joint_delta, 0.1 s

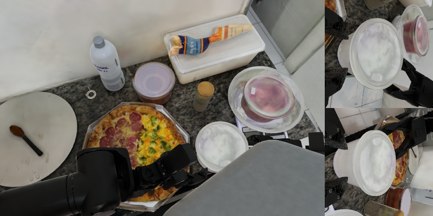R joints -103 -132 145 -137 -27 -2 37, 220 -218 67, 44 73 -52, 86 -51 0, 58. L joints -73 47 -101 -137 68 32 13, 247 -94 63, 9 -77 -63, -99 -12 0, 58. Camera 151 62 754, 39 -14 -91, -33 -94 0

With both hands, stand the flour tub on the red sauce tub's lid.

R509491483482490498510497 L492501509485514502502497
